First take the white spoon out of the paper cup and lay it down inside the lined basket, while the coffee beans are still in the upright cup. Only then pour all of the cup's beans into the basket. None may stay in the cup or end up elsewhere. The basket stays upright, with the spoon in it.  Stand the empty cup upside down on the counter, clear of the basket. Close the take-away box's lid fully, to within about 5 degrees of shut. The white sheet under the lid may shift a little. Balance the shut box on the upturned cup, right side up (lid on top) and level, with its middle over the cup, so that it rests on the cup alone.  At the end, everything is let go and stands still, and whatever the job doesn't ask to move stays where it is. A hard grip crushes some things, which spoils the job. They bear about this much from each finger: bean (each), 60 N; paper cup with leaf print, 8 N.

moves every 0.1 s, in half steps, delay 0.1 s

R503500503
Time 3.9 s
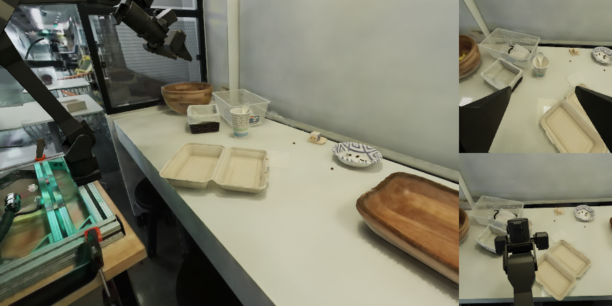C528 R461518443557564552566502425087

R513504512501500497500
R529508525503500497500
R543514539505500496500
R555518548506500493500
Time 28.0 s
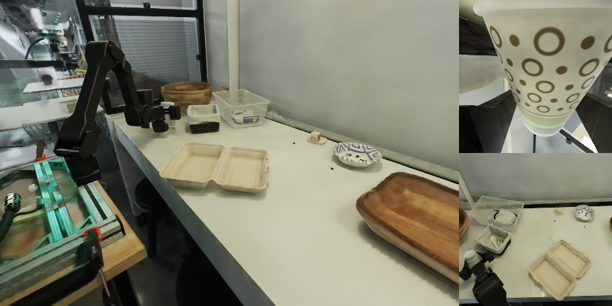C528 R423579511522515596402502522066

R493512477
R493512477
R495516476
R497512486498500501521
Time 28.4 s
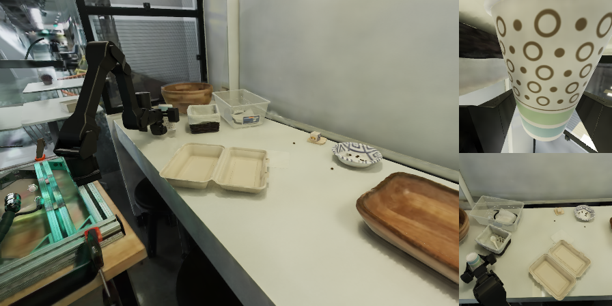C528 R422580507522514597402502522066

R498510494496500501521
R499506498498500501509
hold
hold
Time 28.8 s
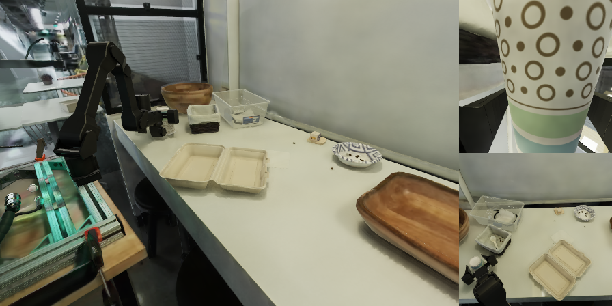C528 R422582506522515596402502522086

hold
hold
R493468466484500504500
R485436433469500508500
R487408439462500508500
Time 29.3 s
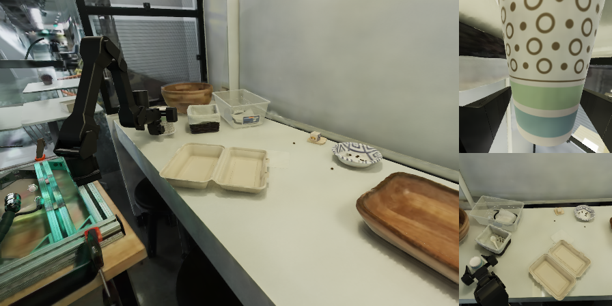C528 R421576500521526594402501522086

R491398460460500509500
R494390472460500509500
R494390472462500508500
R497434482478500504500
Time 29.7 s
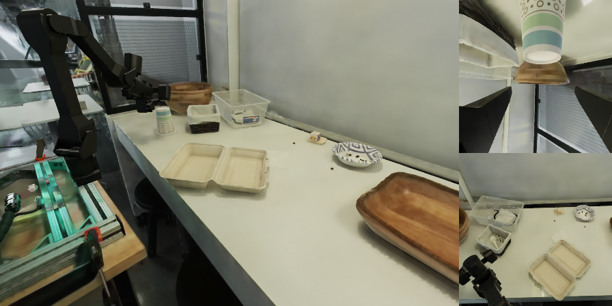C528 R419558493519549585402501521086

R501478491493500503500
hold
hold
hold
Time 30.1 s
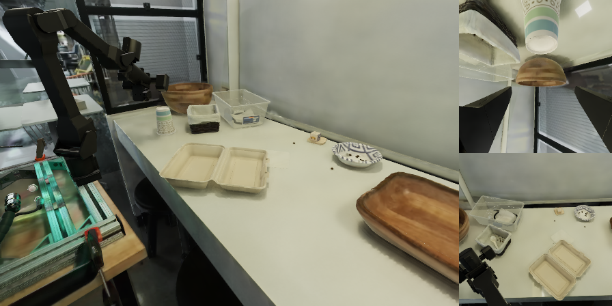C528 R419552492518554582402501521086

hold
R507500502499502498500
R529506502493502494500
R559508503488504490500
R594514500480506488500
R622520494475506486500
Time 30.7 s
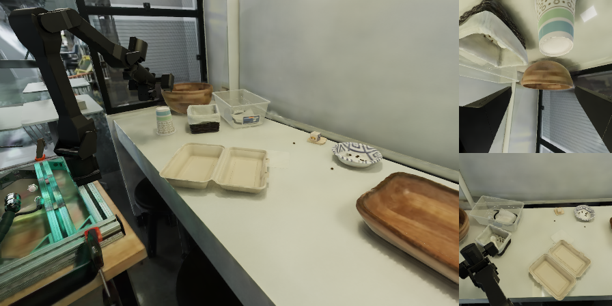C528 R427553492523558578403506523086

R647526482469508486500
R666530464465508488500
R679534442464506490500
R687540418463504493500
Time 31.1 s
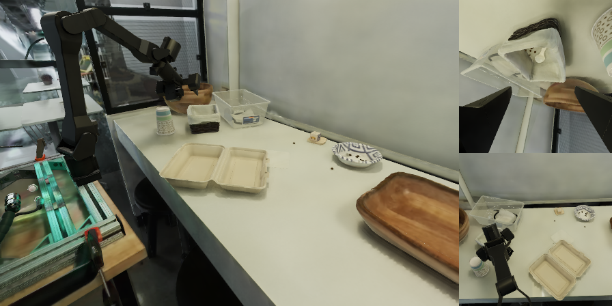C528 R458559486531572562405519525086

R688544392463504499500
R680546367465502505500
R666548347469502510500
R645548331473500513500
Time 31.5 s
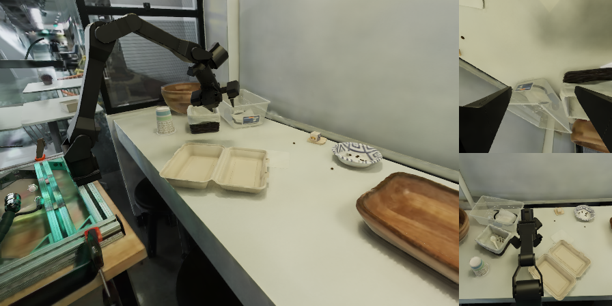C528 R494568462531585542405524522086

R622548321478500515500
R597546317484500515500
R574542324489500515500
R553538336492498514500
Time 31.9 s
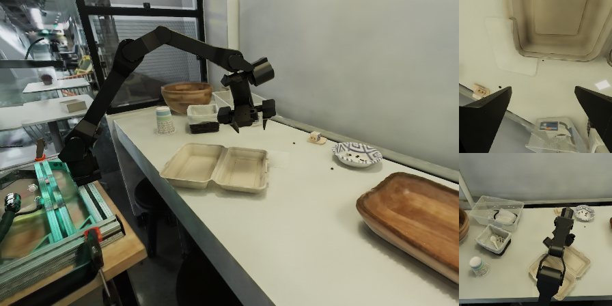C528 R518579422521593529403515520086

R533532357496498512500
R520526383500500511500
R510518415501500508500
R505510451
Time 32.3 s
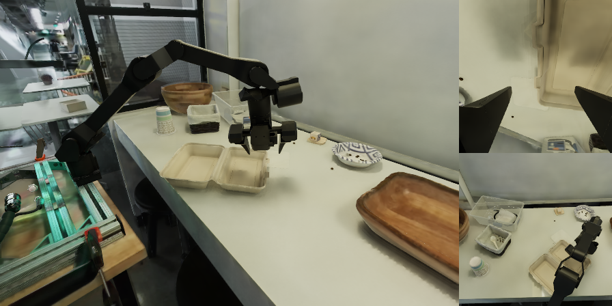C528 R523584399514595528402509519086

R502504482
hold
hold
hold
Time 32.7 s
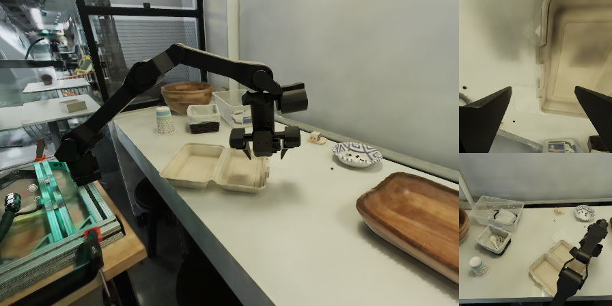C528 R523585395513595529402507518086

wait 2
R500506500500500500460
R503514503500500500460
R505524502500502500460
R504528505500502500482
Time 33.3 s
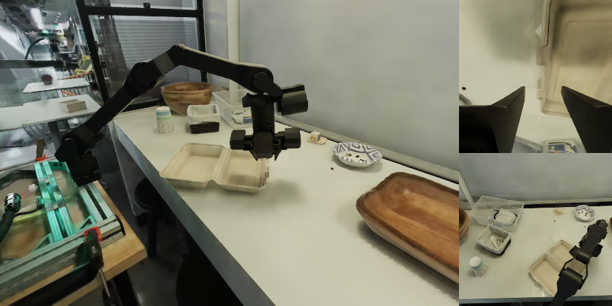C528 R523586395513595529402508518038

R504528505
R504528505
R505528507
R505528509
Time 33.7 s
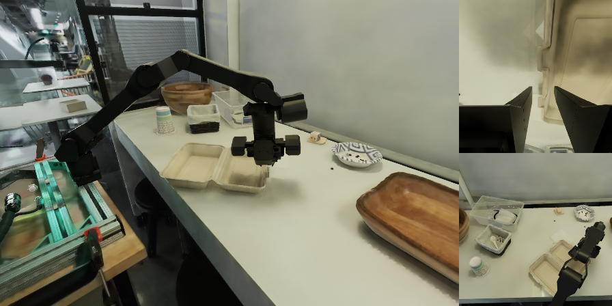C528 R524592396513595529402508519030

R502516506500500500471
R500504500500500500471
R499500498500500500485
hold
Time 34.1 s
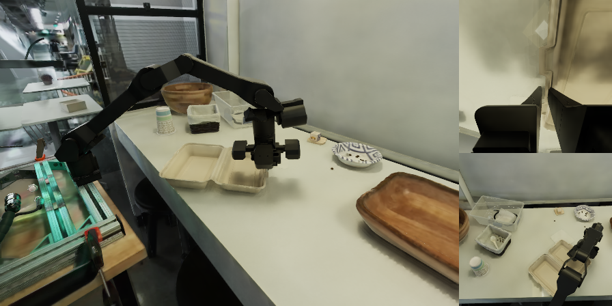C528 R525595397513595529402508519005

hold
hold
R501472502
R503446501
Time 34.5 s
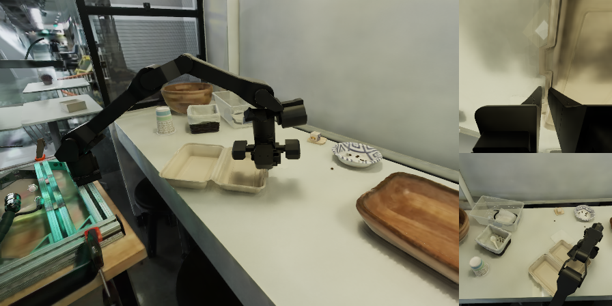C528 R525594397513595529402508519005

R500416506498498494496
R495406510497496493500
R492420512497496480500
R490440508494496468500
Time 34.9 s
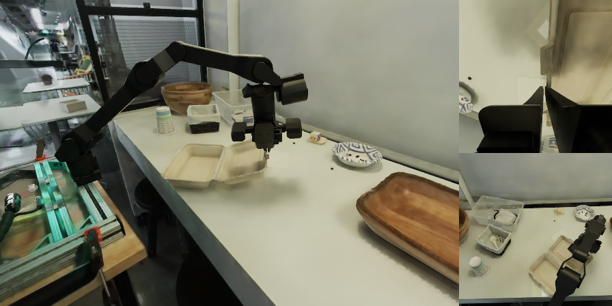C528 R524576399519594528403515517001

R493474503496498478500
R497492503500498494500
hold
hold
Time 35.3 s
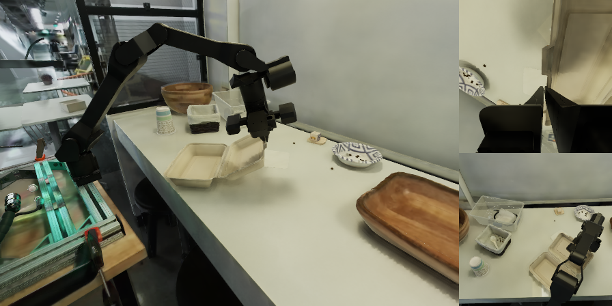C528 R523573399527592527404524516001

hold
hold
R496492501498500490500
R493480503497500480500
R485470506495498470500
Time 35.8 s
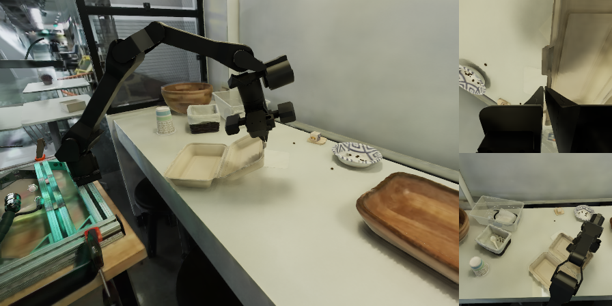C528 R523572400531591527405528516001

R481462507493498464500
R478462509494498462500
R475464507496498461500
R471468507496498461500
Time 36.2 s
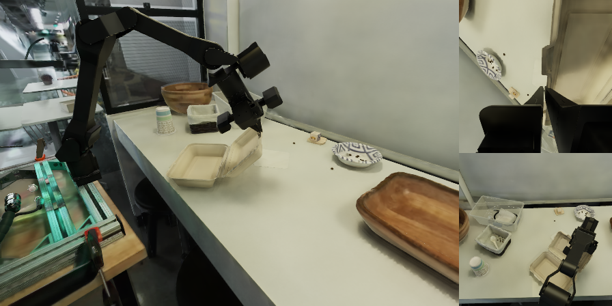C528 R519565401552582524415551512001

R471470509494498462500
R474474506495498465500
R474480506497498471500
R476486505496500474500
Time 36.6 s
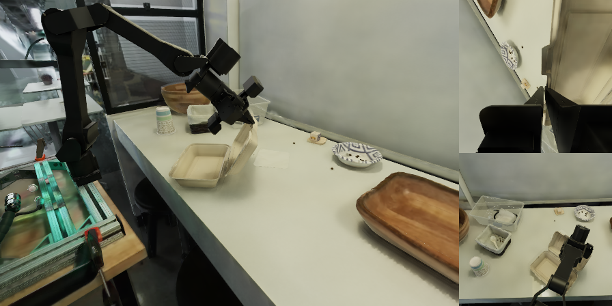C528 R514559403571567523430571509001

R476486505496500474500
R475488503496498474500
R475490503497498475500
R474490506496498474500
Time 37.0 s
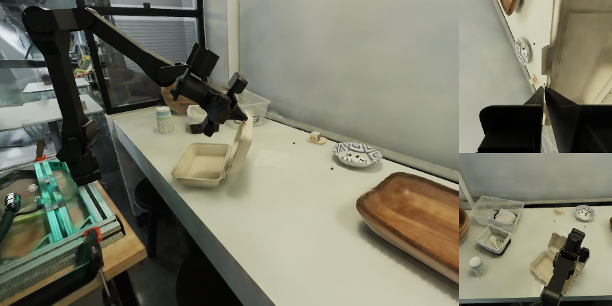C528 R509556404581554522444583506001

R472490504498500473500
R474492504499498475500
R473494502499498475500
R473498502496500474500
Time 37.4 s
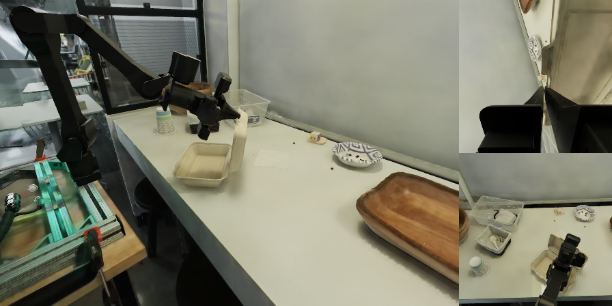C528 R504554405590538522460591505001

R472498504496500474500
R473498502497500475500
R473500502499500475500
R471502503499500475500
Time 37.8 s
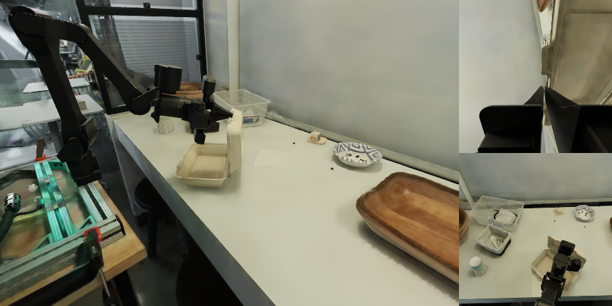C528 R499554406595522523477597502001

R479502502499500485500
R495506498500502504540
R507512497498506518540
R513518495498510529540
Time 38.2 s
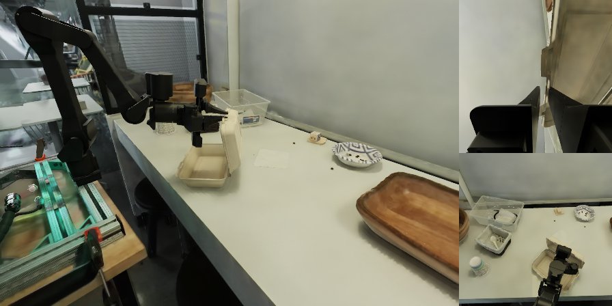C528 R496554406596517522482598501021

R516520496500512534539
R518522495500514539521
R516522496500514539509
R503522497500510539500
